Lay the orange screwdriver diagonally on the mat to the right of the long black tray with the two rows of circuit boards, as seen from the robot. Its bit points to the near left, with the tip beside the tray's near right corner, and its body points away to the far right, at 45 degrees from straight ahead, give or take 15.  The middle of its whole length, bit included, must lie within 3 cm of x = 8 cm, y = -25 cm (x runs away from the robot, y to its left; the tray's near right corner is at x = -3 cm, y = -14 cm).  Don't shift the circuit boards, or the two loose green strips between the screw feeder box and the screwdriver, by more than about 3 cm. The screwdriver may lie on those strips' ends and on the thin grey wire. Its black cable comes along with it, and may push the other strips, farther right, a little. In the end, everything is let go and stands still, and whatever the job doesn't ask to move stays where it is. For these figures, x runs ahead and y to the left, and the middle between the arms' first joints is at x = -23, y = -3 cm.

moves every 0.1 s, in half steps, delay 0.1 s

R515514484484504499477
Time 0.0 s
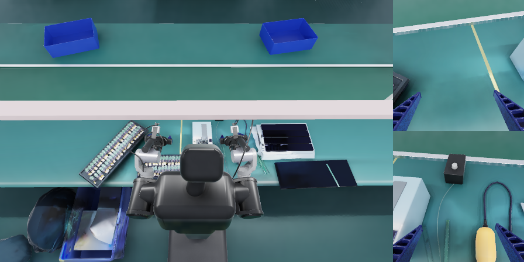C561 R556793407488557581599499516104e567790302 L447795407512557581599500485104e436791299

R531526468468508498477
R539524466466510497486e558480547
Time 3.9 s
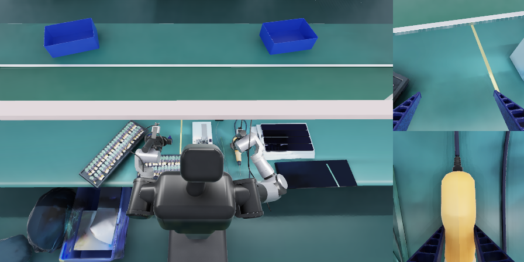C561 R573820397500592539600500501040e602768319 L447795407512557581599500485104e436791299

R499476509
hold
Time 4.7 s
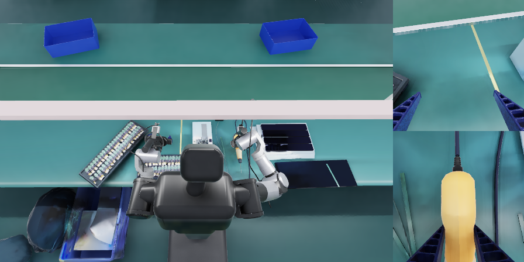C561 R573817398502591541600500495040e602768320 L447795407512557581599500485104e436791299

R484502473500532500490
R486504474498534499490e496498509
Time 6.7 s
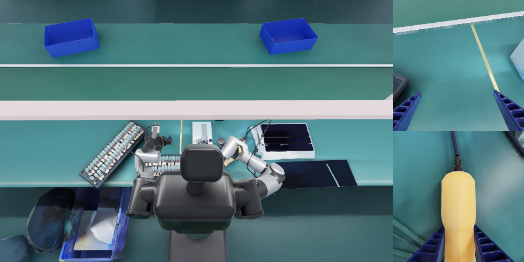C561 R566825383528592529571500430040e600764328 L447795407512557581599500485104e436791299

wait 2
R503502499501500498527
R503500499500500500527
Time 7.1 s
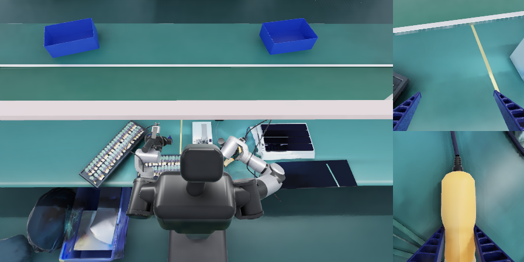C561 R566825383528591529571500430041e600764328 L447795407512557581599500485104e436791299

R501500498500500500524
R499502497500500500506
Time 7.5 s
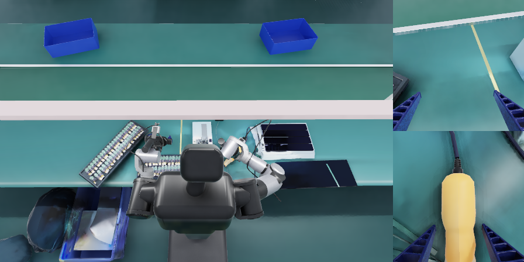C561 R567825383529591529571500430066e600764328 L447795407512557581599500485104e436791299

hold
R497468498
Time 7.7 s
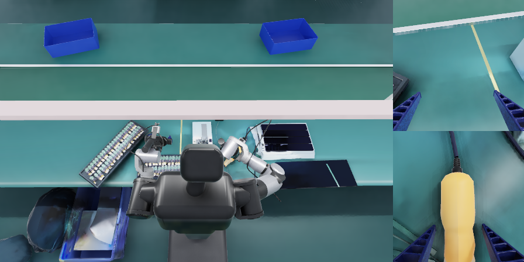C561 R567825383529591529571500430066e600764328 L447795407512557581599500485104e436791299

R494432494
R489404498
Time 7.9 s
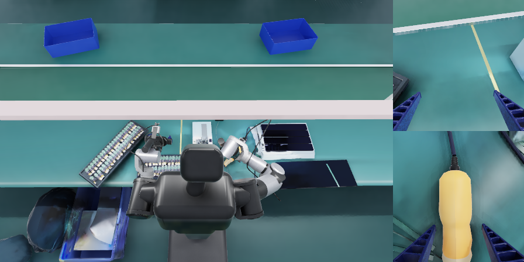C561 R566819382528592528570500429066e601760331 L447795407512557581599500485104e436791299

R489398495e529378565
R493436500e515420539
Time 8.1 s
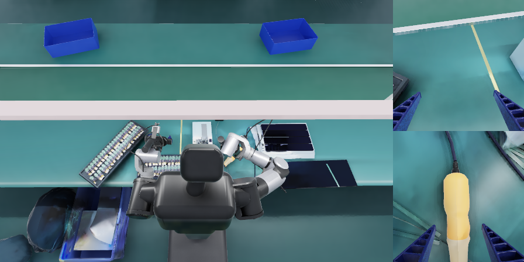C561 R565810380528592528570500429066e604751336 L447795407512557581599500485104e436791299

R498478506
hold
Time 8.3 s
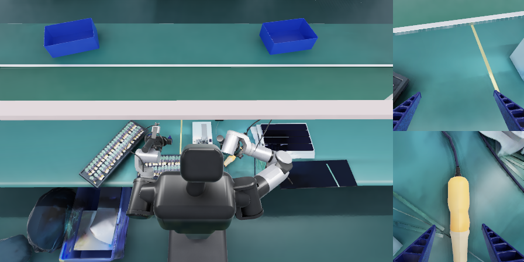C561 R564807381529591529571500430066e605746339 L447795407512557581599500485104e436791299

hold
hold
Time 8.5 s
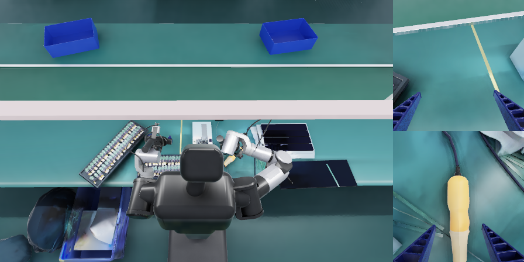C561 R564807381528591529571500430066e605746339 L447795407512557581599500485104e436791299

hold
hold
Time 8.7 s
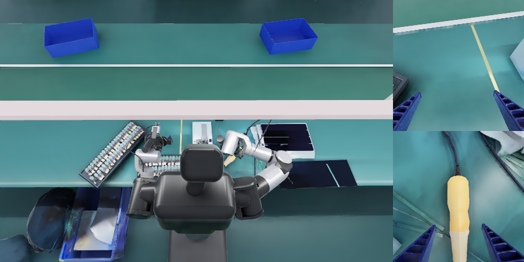C561 R565807381529591529571500430066e605746339 L447795407512557581599500485104e436791299

hold
hold
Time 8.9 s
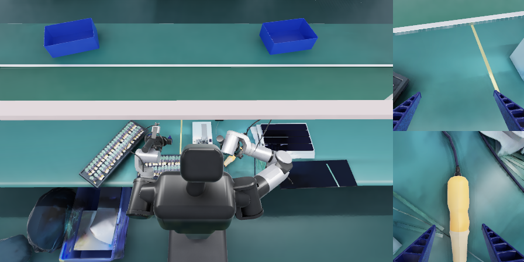C561 R565807381529591529571500430066e605746339 L447795407512557581599500485104e436791299

hold
hold
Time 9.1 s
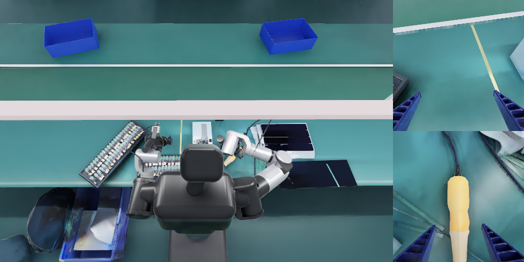C561 R565807381529591529571500430066e605746339 L447795407512557581599500485104e436791299

hold
hold
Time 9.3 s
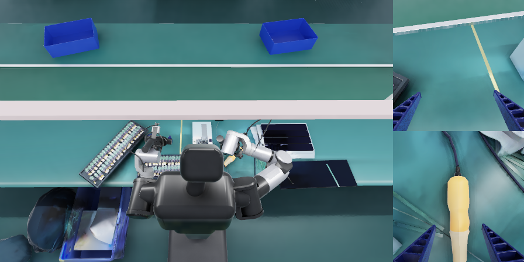C561 R565807381529591529571500430066e605746339 L447795407512557581599500485104e436791299

hold
hold
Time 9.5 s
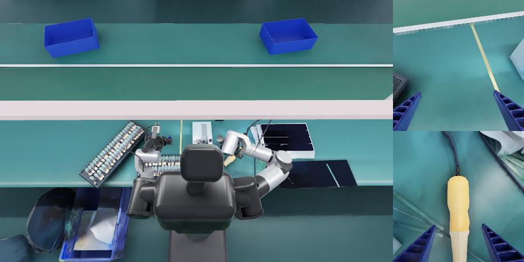C561 R565807381529591529571500430066e605746339 L447795407512557581599500485104e436791299

done
